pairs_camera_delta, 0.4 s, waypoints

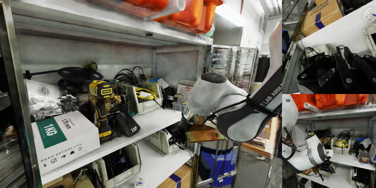R 182 213 627, -9 78 61, -98 2 -17, 15. Camera 603, 1 -98 -21

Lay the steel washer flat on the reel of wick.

position x=-115 y=+112 z=-12 rotation rx=+3.3 ry=-1.3 rz=-0.7 grip=-3
